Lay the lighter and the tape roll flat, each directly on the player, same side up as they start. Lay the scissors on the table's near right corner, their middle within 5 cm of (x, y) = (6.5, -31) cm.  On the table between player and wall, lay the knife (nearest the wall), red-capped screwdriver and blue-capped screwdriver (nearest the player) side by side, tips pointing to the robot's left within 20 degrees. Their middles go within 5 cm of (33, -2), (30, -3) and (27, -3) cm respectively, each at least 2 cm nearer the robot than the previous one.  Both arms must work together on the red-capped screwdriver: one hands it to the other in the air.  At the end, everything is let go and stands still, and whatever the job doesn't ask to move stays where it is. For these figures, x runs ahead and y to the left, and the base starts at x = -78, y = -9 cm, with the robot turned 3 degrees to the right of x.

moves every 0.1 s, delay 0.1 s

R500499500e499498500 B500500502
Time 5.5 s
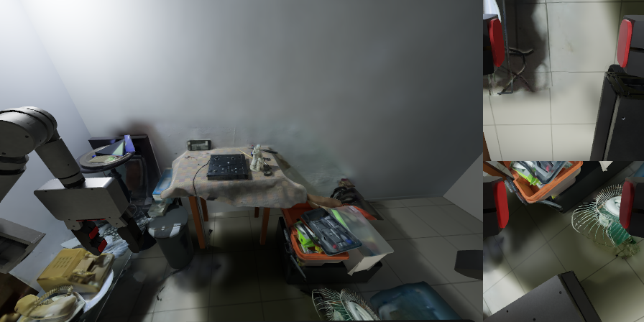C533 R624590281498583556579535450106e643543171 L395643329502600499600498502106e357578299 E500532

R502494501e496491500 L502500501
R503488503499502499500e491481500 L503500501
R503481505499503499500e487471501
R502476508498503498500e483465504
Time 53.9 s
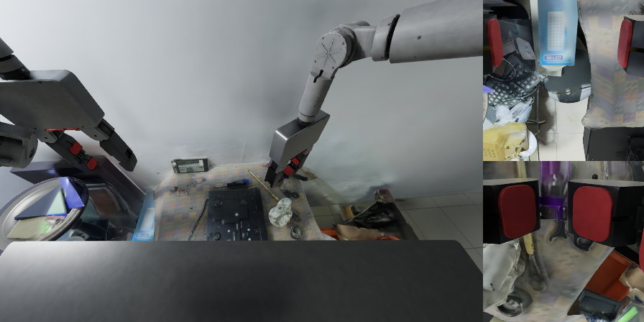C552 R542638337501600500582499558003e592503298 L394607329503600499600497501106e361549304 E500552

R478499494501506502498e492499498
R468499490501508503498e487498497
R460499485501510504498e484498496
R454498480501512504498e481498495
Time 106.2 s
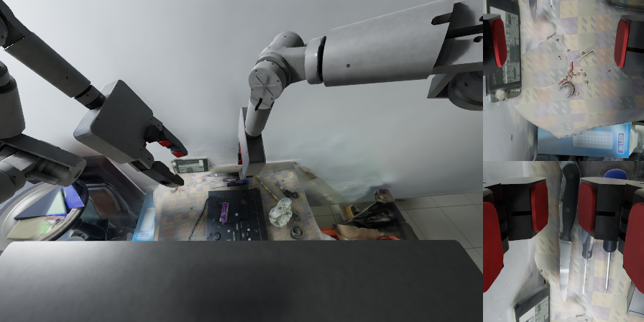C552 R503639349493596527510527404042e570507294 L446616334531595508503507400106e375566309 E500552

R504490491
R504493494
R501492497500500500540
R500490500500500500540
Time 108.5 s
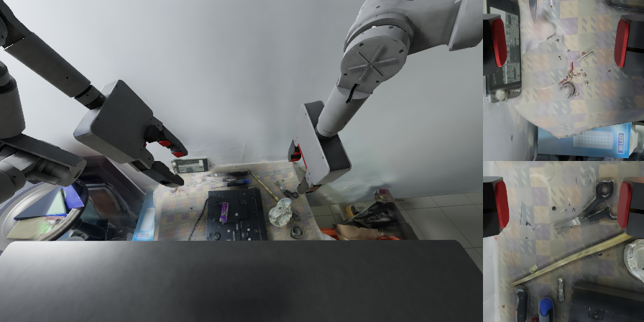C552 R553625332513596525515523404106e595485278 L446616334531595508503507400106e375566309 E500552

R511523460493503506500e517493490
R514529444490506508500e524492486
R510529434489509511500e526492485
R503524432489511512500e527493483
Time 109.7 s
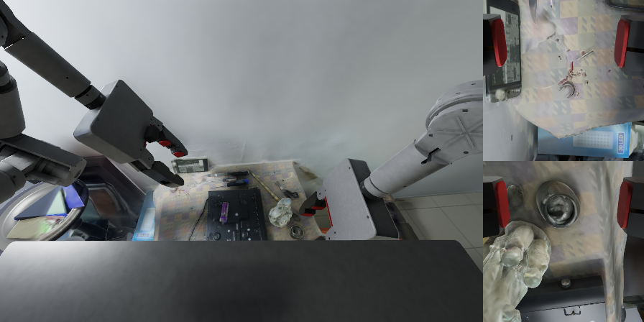C552 R557642287490600499488498401106e610480268 L446616334531595508503507400106e376566309 E500552

R498502502500499498495
R495504503500497496495
R495505504500496496493
R495505503500497496493
R496507501500498498493
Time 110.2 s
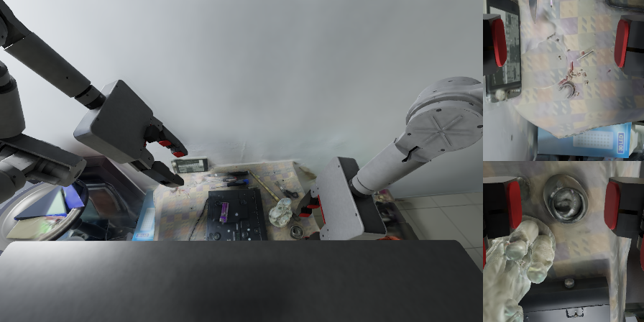C552 R555643290495600500492499400089e604481270 L446616334531595508503507400106e376566309 E500552

R497509500500499500493
R498509500500500500493
R499506500500500500493
R499505500
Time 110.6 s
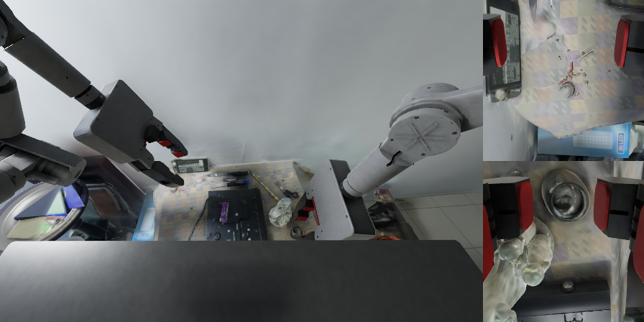C552 R553646289495600499494499400073e600482273 L446616334531595508503507400106e376566309 E500552

R499506500500500500496
R499507499500500500494
R499506499
R499505500
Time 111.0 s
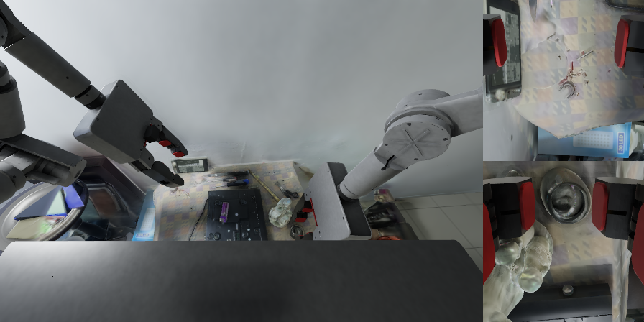C552 R553649289495600499494499400059e598483274 L446616334531595508503507400106e376566309 E500552

R499504500500500500508
R499504500
R499504500
R499504500
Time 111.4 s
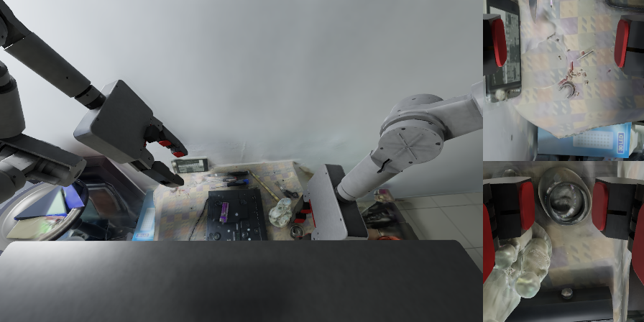C552 R552650289495600499494499400062e597484276 L446616334531595508503507400106e376566309 E500552

R499503499500500500506
R500503499
R500503500
hold
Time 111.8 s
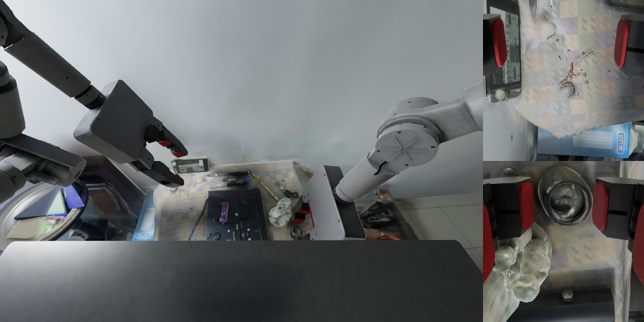C552 R552652289495600499494499400059e596484276 L446616334531595508503507400106e376566309 E500552

R500501500499500500508
R500502500
hold
R500502500500500500493
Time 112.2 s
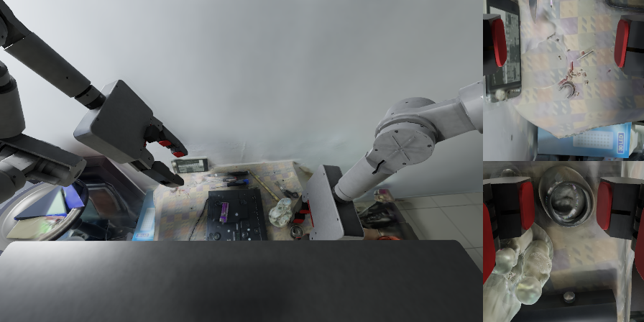C552 R552652290495600499493499400066e596485277 L446616334531595508503507400106e375566309 E500552

R500502500500500500495
R500501500
R501501499500500499493
R501503498500500499495
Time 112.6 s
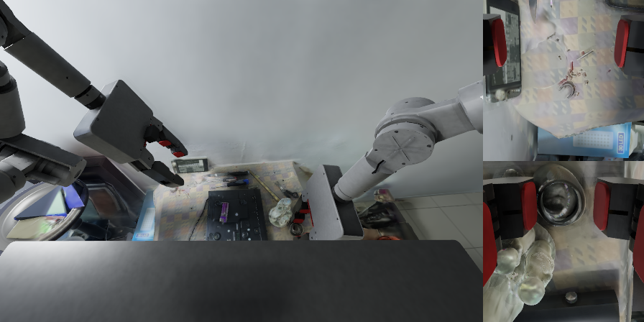C552 R552652291495600500493499400052e596485277 L446616334531595508503507400106e375566309 E500552

R500503499500500500496
R499503499500500500495
R500502498500500500493
R500502498500500500493
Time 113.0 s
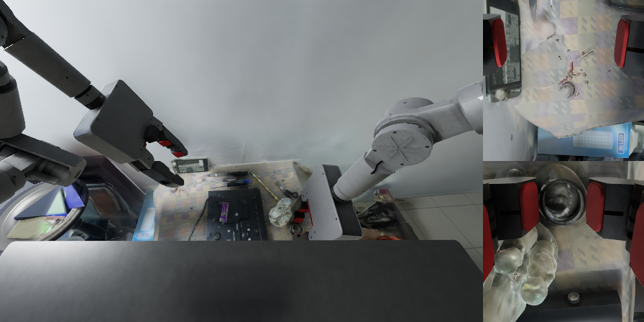C552 R552652291495600500493500400042e595485277 L446616334531595508503507400106e375566309 E500552

R501500499500500500493
R501500499500500500493
R500500499500500500493
R500500500500500500495
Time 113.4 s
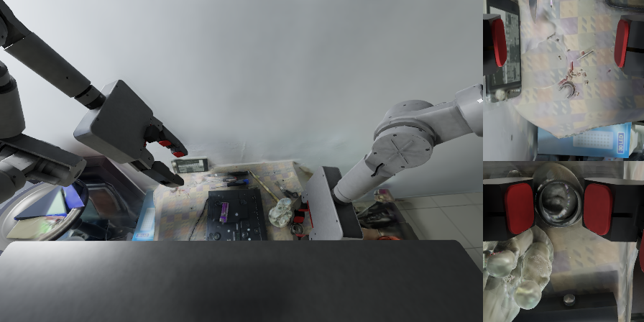C552 R552653290495600500494499400025e595485277 L446616334531595508503507400106e375566309 E500552

R500500500500500500495
R500500500500500500495
R500500500500500500507
hold
R499501500500500500490
R498502500
R499501499
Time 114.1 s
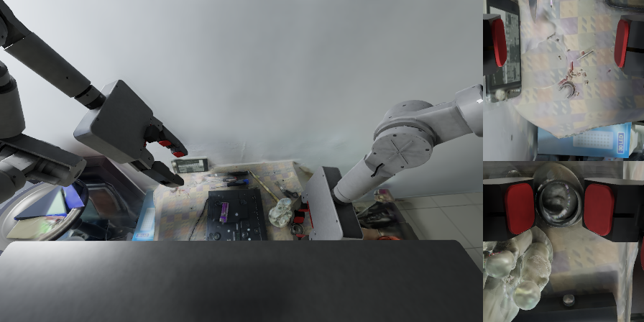C552 R552653289496600499494499400022e595485277 L446616334531595508503507400106e375566309 E500552

R500501499500500500491
R501494501500500500492
R502488500500500500492
R502487500
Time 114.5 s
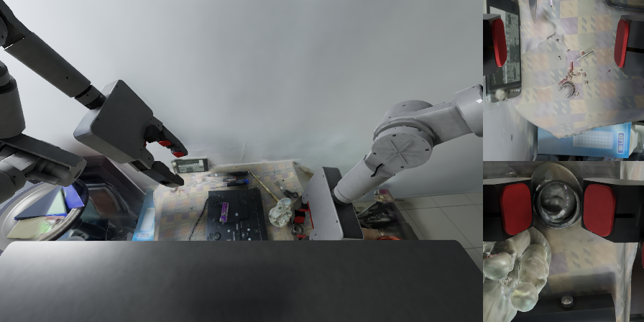C552 R553651289496600499493499400020e596484276 L446616334531595508503507400106e375566309 E500552

R501487500
R501486500
R501486500
R502486501
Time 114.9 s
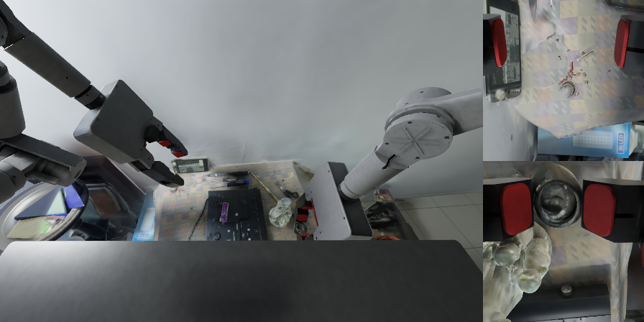C552 R553646289496600499493499400020e600482273 L446616334531595508503507400106e376566309 E500552

R502486501e513497495
R501487500
R501493500
hold
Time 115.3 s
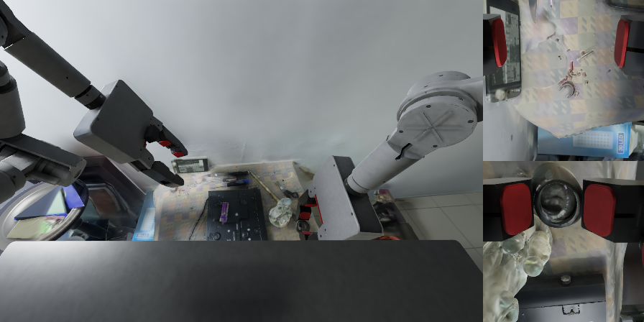C552 R554641289496600499493498400020e603481271 L446616334531595508503507400106e376566309 E500552

hold
hold
R500496503e503499498
R501484510502501500493e508496491
R502468519504503500493e514492481
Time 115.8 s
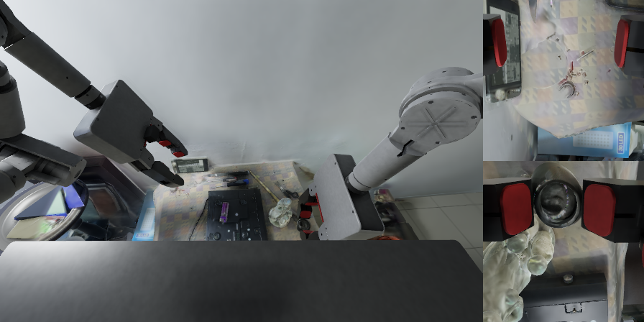C552 R554639290496600499493499400020e605480269 L446616334531595508503507400106e375566309 E500552

R504453524506504500493e519490473
R506442523507504500493e522490466
R508433519507505500493e524492462
R510429513508505501493e525494460
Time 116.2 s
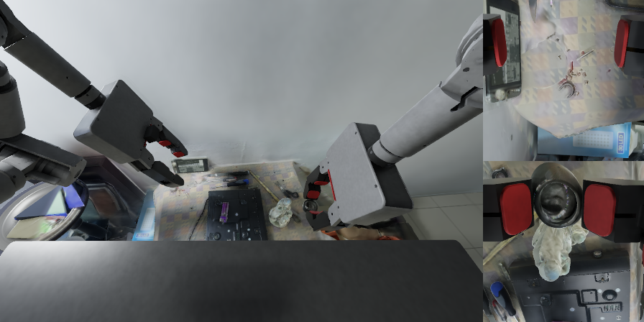C552 R557614301497599510487509401020e614476255 L446616334531595508503507400106e376566309 E500552

R512430505508505502493e525497459
R514435498506505502493e523500462
R513445493505504501493e518502469
R510458492504503501493e514503476
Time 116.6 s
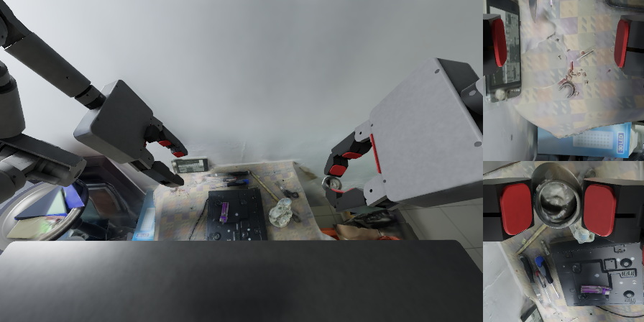C552 R562587301495598520480519404020e623475241 L446616334531595508503507400106e376566309 E500552

R506476494503501501493e509502485
R502491497e504501494
R501498500
hold
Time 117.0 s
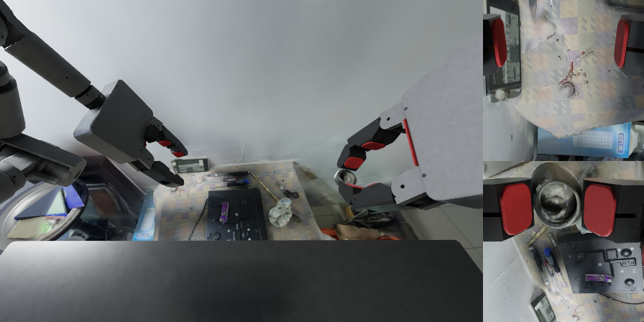C552 R563580300494597523479521405020e625476237 L446616334531595508503507400106e376566309 E500552

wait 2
R497502503e496499505
R491506511499499498493e485496518
R481513521497497496493e469493535
R469524529496495494493e455495549
R457535530496493494493e446502559
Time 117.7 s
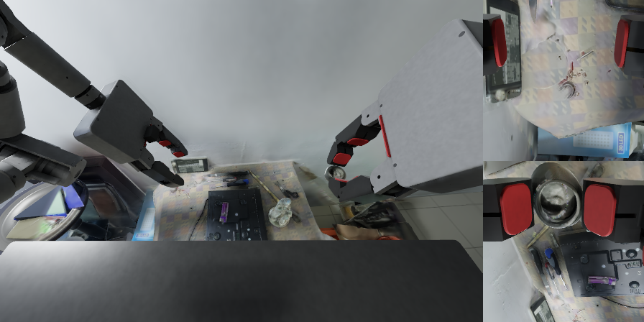C552 R555586308499598519483519403020e614476249 L446616334531595508503507400106e375566309 E500552

R444546524495490495493e440512563
R433556515494488496493e435523563
R425562501493487498493e434533557
R421563487492486500493e437540548
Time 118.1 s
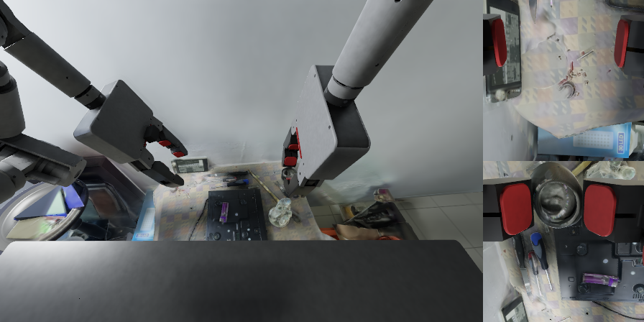C552 R532604316502599513497513401020e592481271 L446616334531595508503507400106e375566309 E500552

R424559475492487502493e444542537
R433550468492489503493e454538525
R448536470494492503493e466530515
R469521479496495502493e480518507
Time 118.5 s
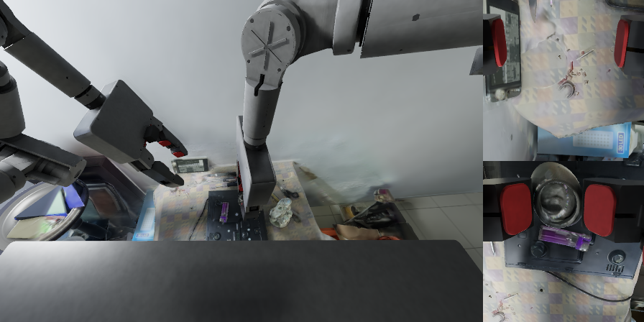C552 R502627305497600502515502401020e571496285 L446616334531595508503507400106e375566309 E500552

R489508491e493507502
R498501499
hold
hold
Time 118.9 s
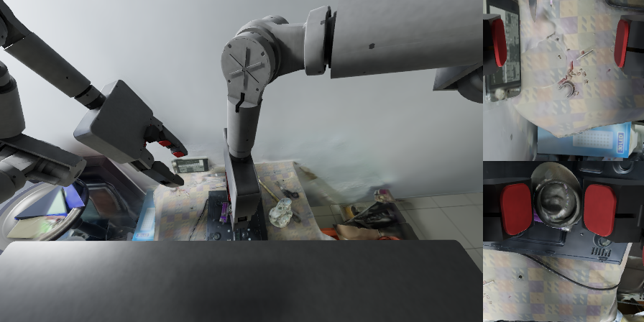C552 R495630301495600499518499402020e566501287 L446616334531595508503507400106e375566309 E500552

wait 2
R501506500
R502512500
R502514500
R501514500
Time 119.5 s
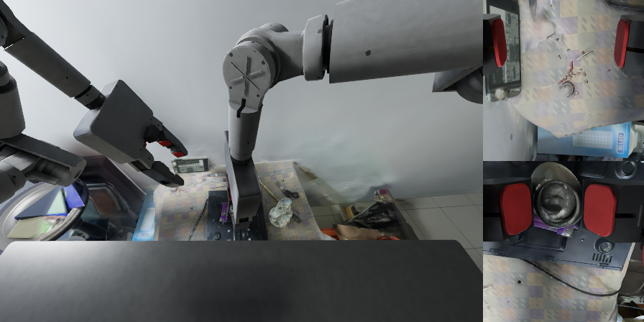C552 R497634301495600499518500402020e566502287 L446616334531595508503507400106e375566309 E500552

R501509500
R501509500
R501513500
R502514500
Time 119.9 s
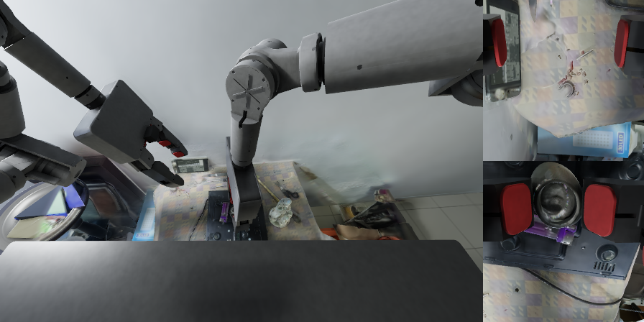C552 R497638301495600499518500402020e566503289 L446616334531595508503507400106e375566309 E500552

R502514500
R501510500
R500506500
R500504500
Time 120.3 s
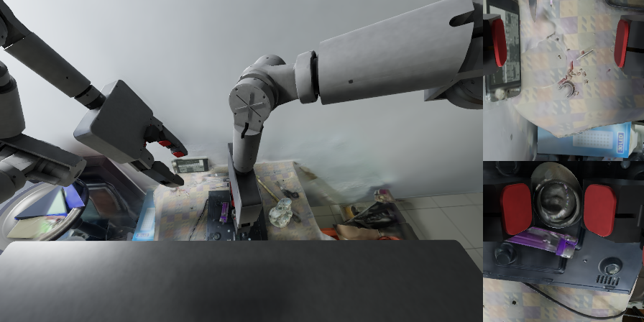C552 R498643301495600499518500402020e566505290 L446616334531595508503507400106e375566309 E500552

R500502500501500500540
R500500500501500500540
R500499500500500500535
R499499500500500500510
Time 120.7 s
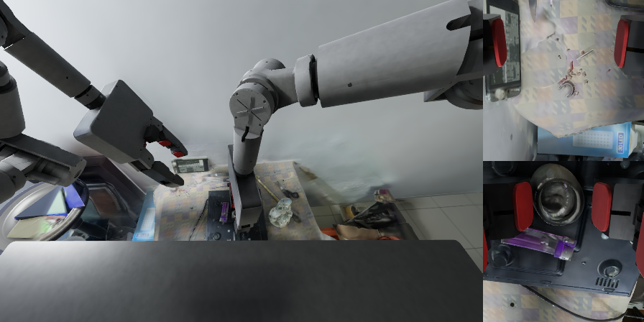C552 R498643301495600499518500402061e565505290 L446616334531595508503507400106e375566309 E500552

R500498500
R500496500500500500506
R500492500500500500516
R500487500500500500511
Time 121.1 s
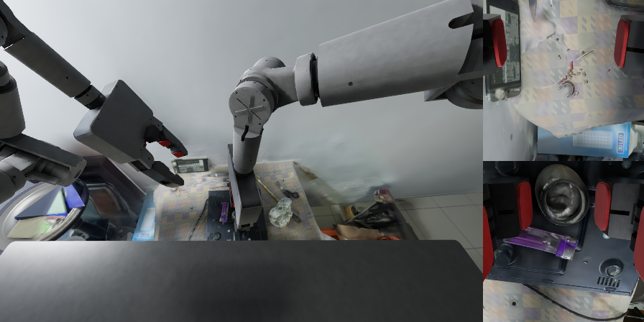C552 R498642301496600500518501402072e566504289 L446616334531595508503507400106e375566309 E500552

R499486500
R500487501500500500506
R503487501500500500506
R505487502
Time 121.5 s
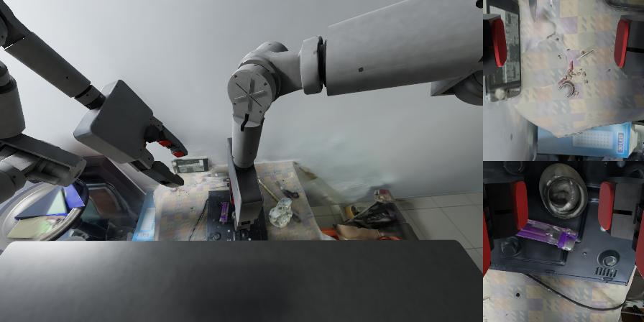C552 R498637302496600500518501402071e567502288 L446616334531595508503507400106e375566309 E500552

R505487503
R504492502
R502493501500500500540
R500492500500500500534
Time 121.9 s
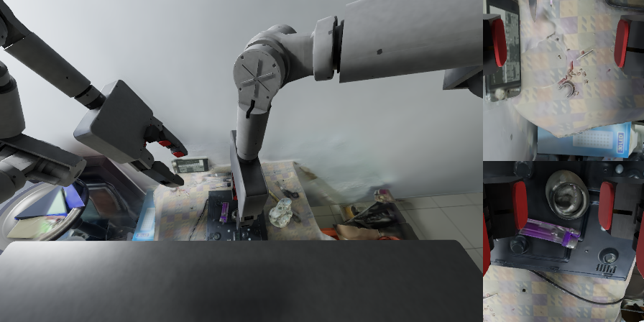C552 R500633302496600500518500402097e569500288 L446616334531595508503507400106e375566309 E500552

R500495500500500500511
hold
Re498497496
Re498497496
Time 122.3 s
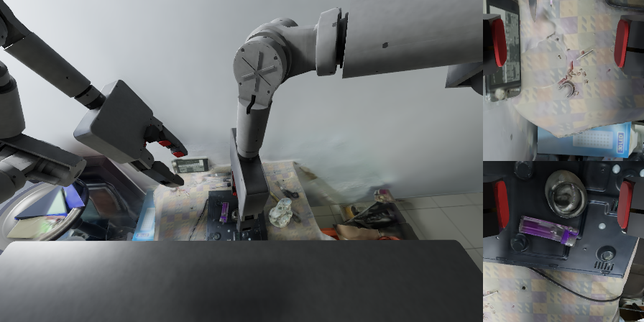C552 R500631302496600499518500402106e569499287 L446616334531595508503507400106e375566309 E500552

hold
hold
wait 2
R500499501e501500500
R501498503500499501500e503499501
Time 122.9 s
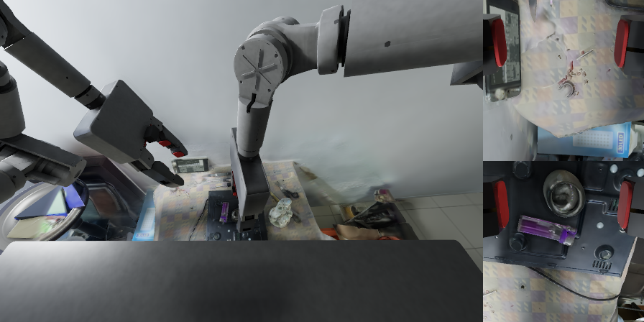C552 R500631302496600499518500402106e569499287 L446616334531595508503507400106e375566309 E500552

R503497507500498501500e506498502
R506495511501497501500e509498503
R508494515501496502500e513496503
R510492518501495502500e516496504
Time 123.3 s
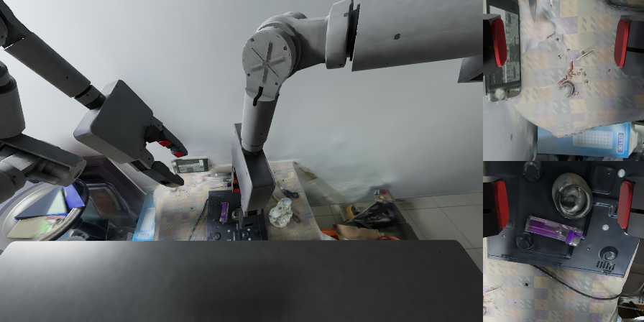C552 R502629306493600500523501403106e573498288 L446616334531595508503507400106e375566309 E500552

R512490520501495502500e519496504
R514489522502494503500e522495504
R517488524503493503500e526494503
R519487526503492503500e528494503
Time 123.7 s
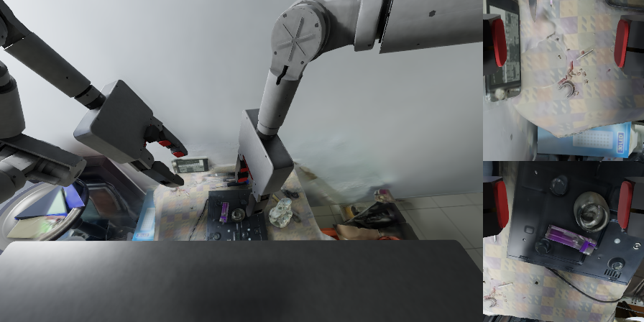C552 R507625314490599501530504405106e581496289 L446616334531595508503507400106e375566309 E500552

R521486527503492504500e531495502
R523486528503492504500e534495501
R525485528504491504500e535496499
R528484528504490505500e538496497
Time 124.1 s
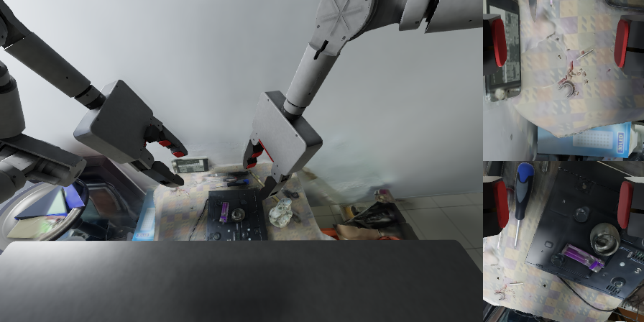C552 R517619327483598505544512411106e596494290 L446616334531595508503507400106e375566309 E500552

R530484527505490505500e540497496
R531484526506490504500e541498494
R533484525506489504500e541500492
R535484524507489505500e543501489
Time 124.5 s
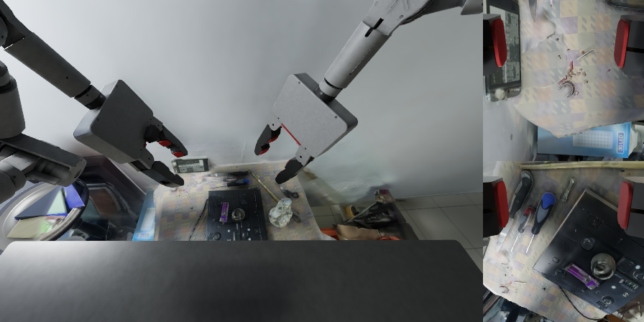C552 R529613337476597509555521419106e611493288 L446616334531595508503507400106e375566309 E500552

R535484522508489505500e544502486
R536485520508489504500e543504484
R537486519509489504500e543506482
R538487516510488504500e543508479
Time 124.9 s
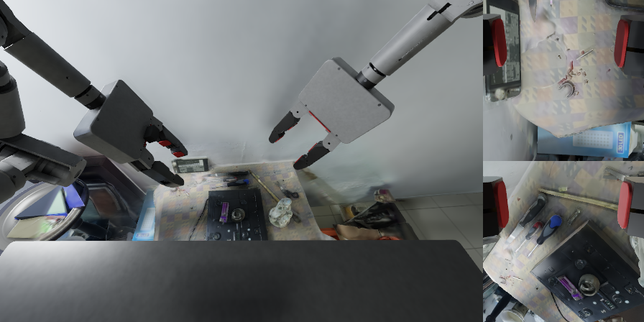C552 R545606348466593516567536435106e631495281 L446616334531595508503507400106e375566309 E500552

R537487514510489504500e542510477
R536487512511489504500e540512475
R537488510511489504500e539514472
R536489508512490503500e537516471
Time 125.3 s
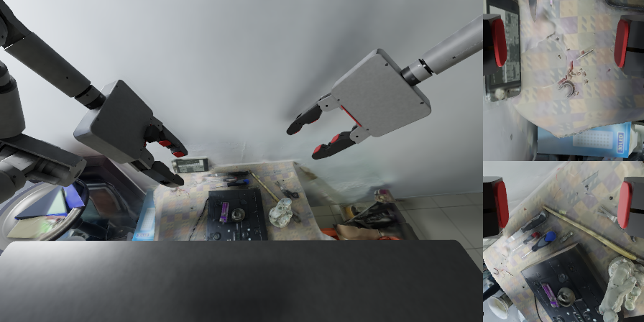C552 R561600353458587524575549456106e649500270 L446616334531595508503507400106e376566309 E500552

R534490506513490503500e535518469
R533491505513490503500e532519469
R531492504513491502500e529521469
R529492502514491501500e526522468
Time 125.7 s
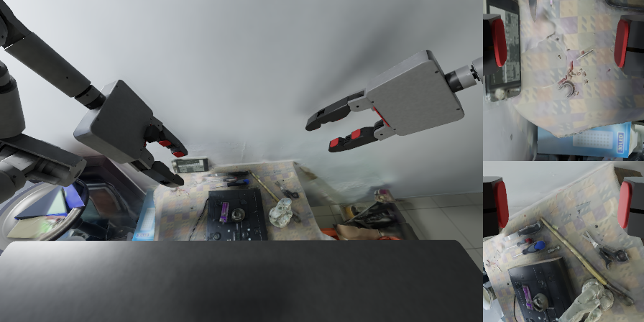C552 R575597355450580533578558478106e663507257 L446616334531595508503507400106e376566309 E500552

R528493500514492501500e523523466
R526494499514493501500e520523466
R525494499514493501500e518524467
R523494498514493500500e515525469
